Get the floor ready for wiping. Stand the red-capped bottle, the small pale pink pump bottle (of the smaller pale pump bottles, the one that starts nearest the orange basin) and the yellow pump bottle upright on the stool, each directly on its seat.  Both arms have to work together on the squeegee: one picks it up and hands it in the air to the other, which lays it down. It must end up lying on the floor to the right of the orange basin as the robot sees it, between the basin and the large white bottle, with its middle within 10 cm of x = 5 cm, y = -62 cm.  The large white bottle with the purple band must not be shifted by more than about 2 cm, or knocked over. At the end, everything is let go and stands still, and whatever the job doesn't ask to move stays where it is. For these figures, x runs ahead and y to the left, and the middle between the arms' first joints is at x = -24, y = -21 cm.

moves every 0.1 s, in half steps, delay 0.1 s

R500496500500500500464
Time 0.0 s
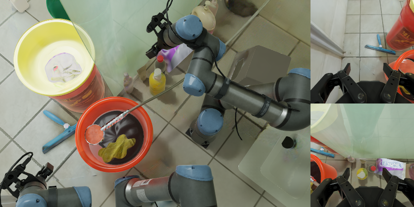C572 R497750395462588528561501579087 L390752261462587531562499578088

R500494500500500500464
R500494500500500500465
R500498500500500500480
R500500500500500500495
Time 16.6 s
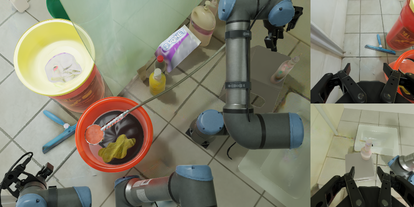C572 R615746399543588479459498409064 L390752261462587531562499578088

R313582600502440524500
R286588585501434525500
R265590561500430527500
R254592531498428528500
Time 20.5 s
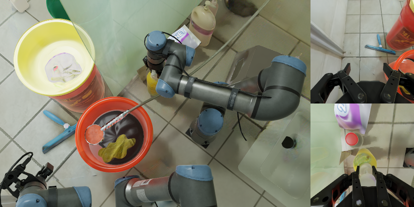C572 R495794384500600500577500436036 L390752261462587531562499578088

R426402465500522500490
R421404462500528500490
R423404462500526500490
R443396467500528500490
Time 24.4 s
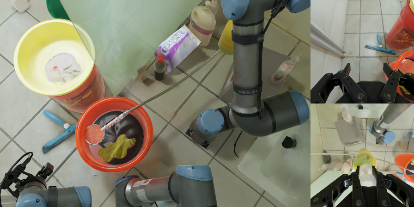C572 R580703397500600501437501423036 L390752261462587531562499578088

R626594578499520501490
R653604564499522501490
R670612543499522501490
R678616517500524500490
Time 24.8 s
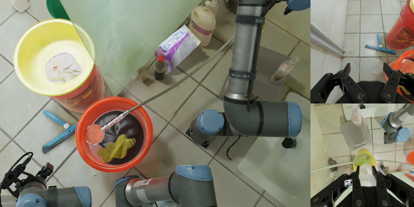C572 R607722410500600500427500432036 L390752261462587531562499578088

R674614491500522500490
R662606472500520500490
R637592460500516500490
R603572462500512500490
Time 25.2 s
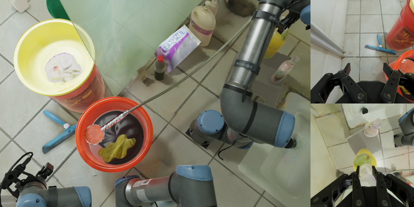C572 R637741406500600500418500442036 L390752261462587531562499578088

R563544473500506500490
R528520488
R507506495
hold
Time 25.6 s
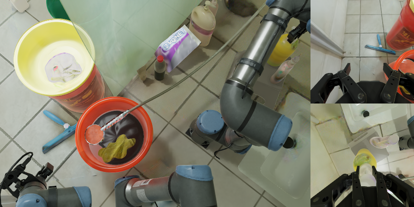C572 R644747403500600500417500444036 L390752261462587531562499578088

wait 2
R500502500
R500504500
R500506500
R500506500
R500504500
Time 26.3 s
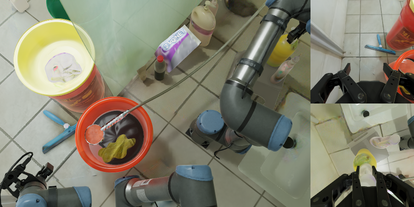C572 R644748403500600500417500444036 L390752261462587531562499578088

hold
R500502500
R500504500
R500506500
R500504500
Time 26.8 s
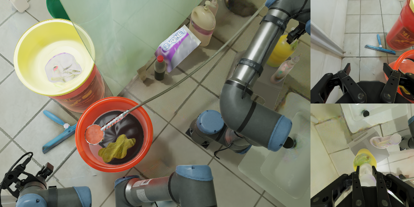C572 R644749403500600500417500444036 L390752261462587531562499578088

R500504500
R500500500
hold
R500498500
hold
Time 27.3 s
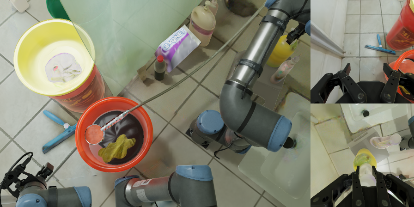C572 R644749402500600500417500444036 L390752261462587531562499578088

hold
hold
hold
R500500500500500500523
R500500500500500500523
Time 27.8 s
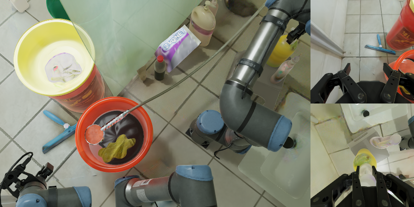C572 R644749403500600500417500444039 L390752261462587531562499578088

R500498500500500500523
R500498500500500500517
R500478500500500500505
R500458500
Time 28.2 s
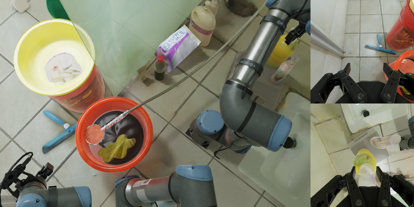C572 R644748403500600500417500444059 L390752261462587531562499578088

R496422502
R492406500
R466406501500490500500
R443420502500480500500
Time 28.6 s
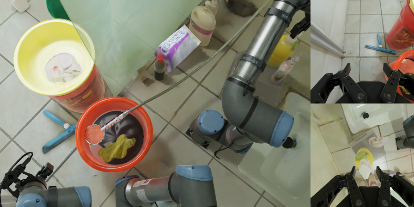C572 R643732403500600500418500443059 L390752261462587531562499578088

R439444504500478500500
R452458502500484500500
R475482501500492500500
R487492499
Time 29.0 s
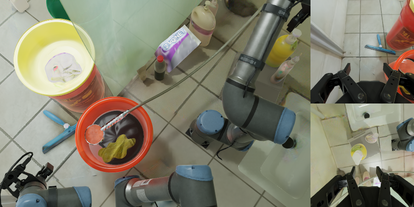C572 R633724403500600500425500434059 L390752261462587531562499578088

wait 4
L496504502499502499500
L485512505494512500500
L469526513489524500500
L454540520483538501500
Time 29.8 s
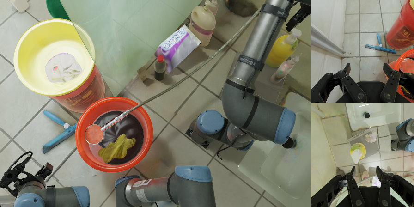C572 R633723403500600500425500434059 L388754262464588531567502574088

L440558532479550499500
L431574542473560500500
L426594557473568500500
L428610570470576500500
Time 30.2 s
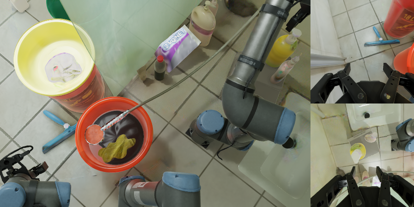C572 R633723403500600500425500434059 L374770271477593527591512539088

L433628582470582500500
L442642593470586500500
L455654600472586498500
L469662605472588498500
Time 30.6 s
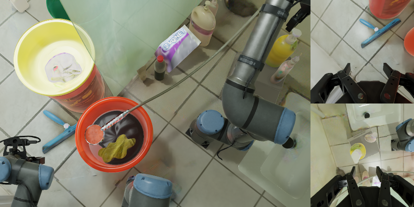C572 R633723403500600500425500434059 L365792285489597519599514490088

L486664604473584497500
L498662599476580497500
L509652590480572495500
L516636577484566496500
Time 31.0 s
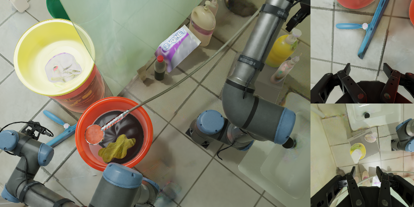C572 R633723403500600500425500434059 L364822304498600507580506441088

L520614561486554498500
L517586546489540498500
L512554528493524499500
L505522513499510499500
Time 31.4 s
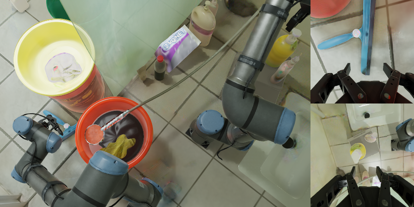C572 R633723403500600500425500434059 L367839313500600500561500421088

L502506504
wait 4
R496502507
R481512523500492500500
R457528547500484500500
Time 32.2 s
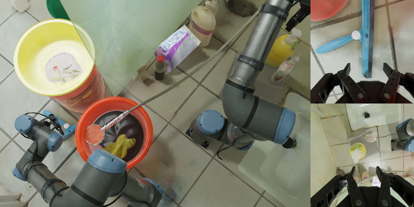C572 R632724404500600500425500434059 L367840313500600500560500420088

R428544570500472500500
R402556586500466500500
R374568596500458500500
R347580595500454500500
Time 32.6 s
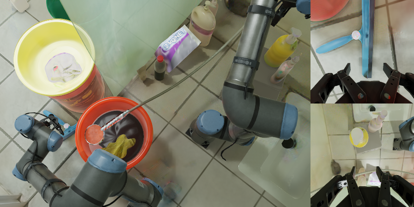C572 R615734419500600500441500420059 L367840313500600500560500420088

R322590587500448500500
R302598570500446500500
R284604551500442500500
R276608528500440500500
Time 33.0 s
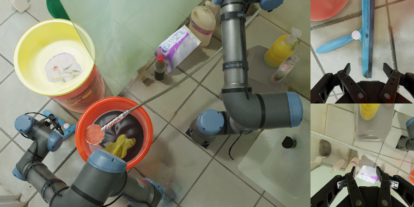C572 R575754434500600500476500403059 L367840313500600500560500420088

R276610501500440500500
R282610474500442500500
R293608451500444500500
R313602434500446500500
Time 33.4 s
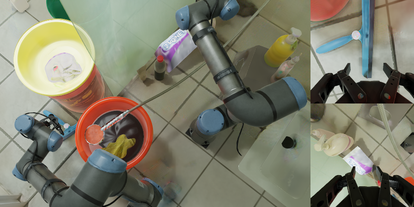C572 R539772430500600500509500400059 L367840313500600500560500420088

R338596422500448500500
R362586417500454500500
R389576420500460500500
R414562429500468500500
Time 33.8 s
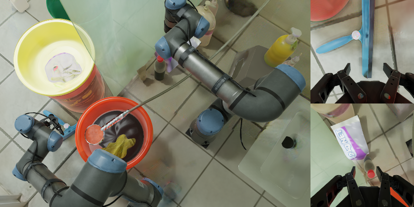C572 R512788416500600500538500408059 L367840313500600500560500420088

R442546444500476500500
R465526465500486500500
R487510485
R497502497
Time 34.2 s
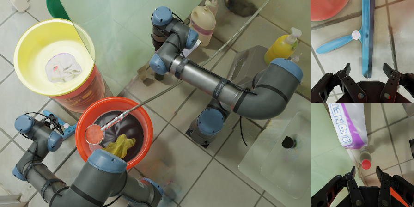C572 R504795408500600500548500412059 L367840313500600500560500420088

hold
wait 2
R501522501
R507560501
R511574500
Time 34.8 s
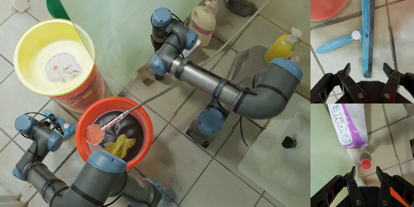C572 R505801408500600500548500412059 L367840313501600500560500420088

R508548500
R503514500
hold
hold
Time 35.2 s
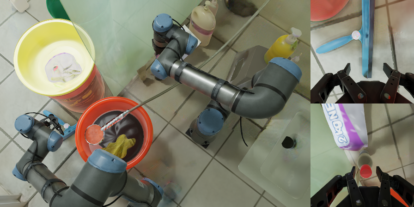C572 R506804408500600500548500412059 L367840313501600500560500420088

hold
R501500501500500500460
R501500501500500500460
R500498500500500500460
R500498500500500500460
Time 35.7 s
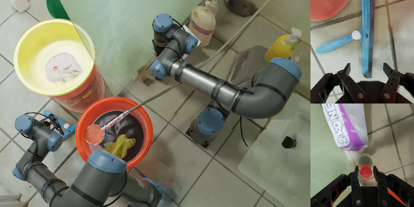C572 R506804408500600500548500412031 L367840313501600500560500420088

R500498500500500500469
R499498501500500500469
R494474492500500500469
R491450483
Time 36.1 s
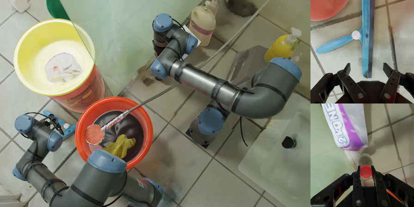C572 R506802407500600500548500412031 L367840313501600500560500420088

R483414465500502500490
R481398455501504499490
R475386442500508500490
R473390437500512500490
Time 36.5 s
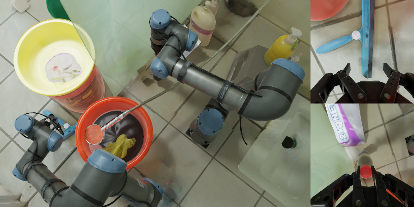C572 R503786400501600500546500411031 L367840313501600500560500420088

R470392435500514500490
R470392435500514500490
R482388440500514500490
R491384442500516500490
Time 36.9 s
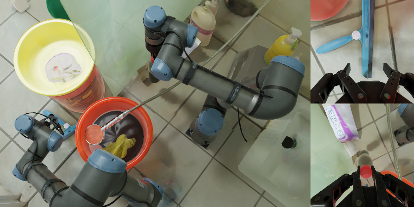C572 R497766388501600499538499407031 L367840313501600500560500420088

R518384460500518500490
R539384473501518501490
R569396499501520501490
R584406512501520501490
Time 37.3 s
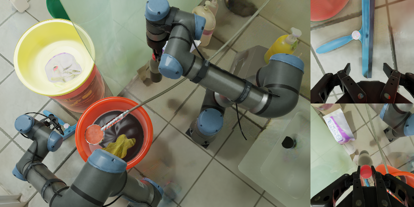C572 R503745382500600500527500404031 L367840313501600500560500420088

R599420528500520500490
R602424531500518500490
R605430534500518500490
R605430534500518500490
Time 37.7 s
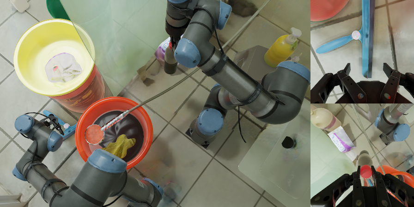C572 R524729389501600500513500401031 L367840313501600500560500420088

R603430535500518500490
R602430534500516500490
R602430534500516500490
R602430534500516500490
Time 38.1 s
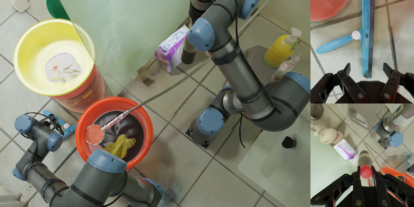C572 R541718394500600500504500400031 L367840313501600500560500420088

R602432534500518500490
R600434533500516500490
R579448526500514500490
R559460522500510500490
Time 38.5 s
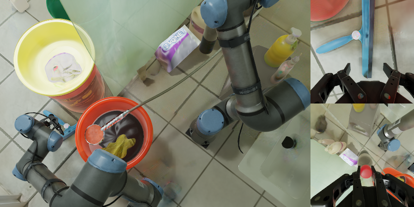C572 R559706400500600500494500400031 L367840313501600500560500420088

R529480510
R513492504
hold
hold
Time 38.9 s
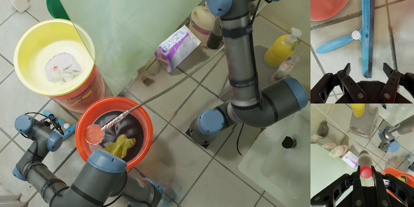C572 R563704401500600500491500400031 L367840313500600500560500420088

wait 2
R507504501
R529516507
R562534516500504500490
R594554519500508500490
R622570512500510500490
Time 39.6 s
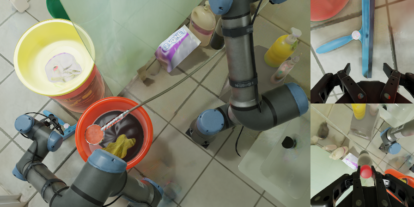C572 R572709404500600500489500401031 L367840313500600500560500420088

R642582500500510500490
R656590484500510500490
R660596465500510500490
R653598446500510500490
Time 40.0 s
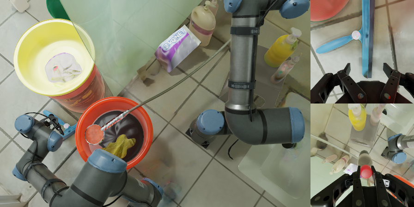C572 R599725402500600500483500401031 L367840313500600500560500420088

R637594433500510500490
R615582432500508500490
R585564440
R552540458500504500490
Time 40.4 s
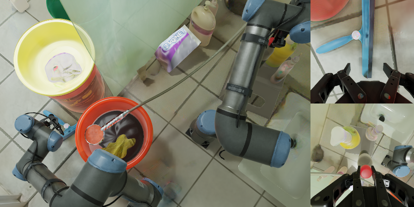C572 R621741390500600500478500402031 L367840313500600500560500420088

R522516479
R505504494
R500500500
hold
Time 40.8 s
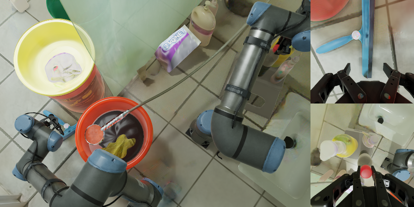C572 R624743388500600500477500403031 L367840313500600500560500420088

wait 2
R500502500
R500504500
R500506500
R500506500
R500506500
hold
R500504500
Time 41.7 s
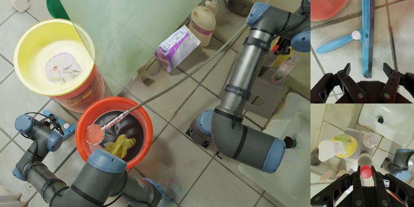C572 R624744388500600500477500403031 L367840313500600500560500420088

R500504500
R500506500
R499504499
R499504499
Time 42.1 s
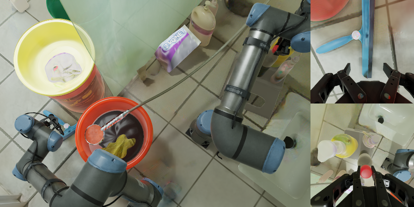C572 R624745388500600500477500403031 L367840313500600500560500420088

R500500500
hold
R500498500
hold
hold
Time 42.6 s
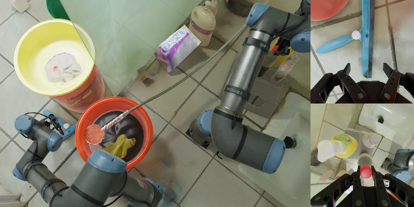C572 R624745388500600500477500403031 L367840313500600500560500420088

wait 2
R500500500500500500535
R500498500500500500535
R500498500500500500535
R500498500500500500526
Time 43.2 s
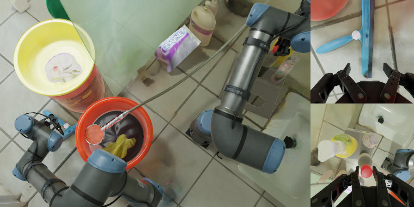C572 R624744388500600500477500403057 L367840313500600500560500420088

R499478499500500500515
R494454497
R471430490500490500500
R448424482500482500500
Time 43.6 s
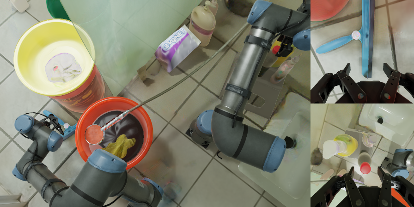C572 R621736387500600499480500402066 L367840313500600500560500420088

R443438480500478500500
R451456482500484500500
R474480490500490500500
R488490495
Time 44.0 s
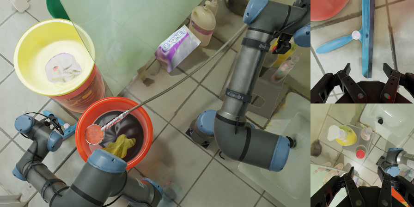C572 R614728384500600499489499401066 L367840313500600500560500420088

hold
hold
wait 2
L500528500
L503582503500502500500
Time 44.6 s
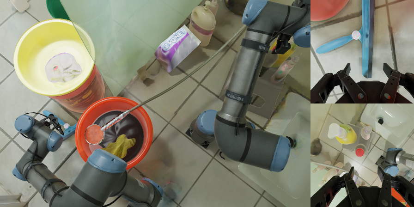C572 R614728384500600500489500401066 L367843314500600500560500420088

L507604504
L507568501
L503520500
hold
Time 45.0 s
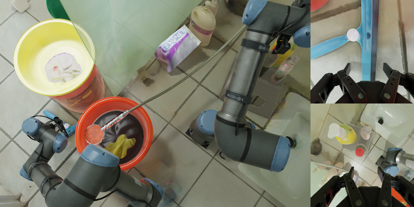C572 R614728384500600500489500401066 L368854314500600500559500419088

hold
hold
L500498500500502500460
L500498500500502500460
L500498500500500500460
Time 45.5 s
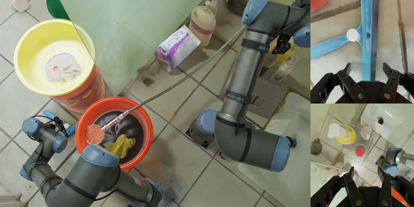C572 R614728384500600500489500401066 L368854314501600500558500419070

L500496500500500500460
L500496500500500500460
L500496500500500500460
L499498501500500500460
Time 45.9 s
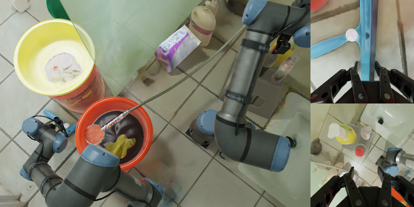C572 R614728384500600500489500401066 L368854314501600500559499419048

L499498501500500500460
L490478488
L481460474499502501490
L463426458
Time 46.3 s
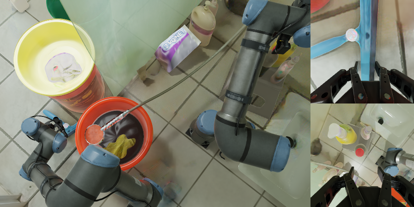C572 R614728384500600500489500401066 L366849311500600500558499419048

L457410452499504501490
L456392451500504500490
L460388455500506500490
L460384458
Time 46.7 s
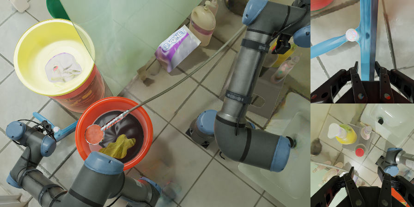C572 R614728384500600500489500401066 L358830302500600499556499417048

L462384459500506500490
L462384459
L462384459500506500490
L462384459500504500490
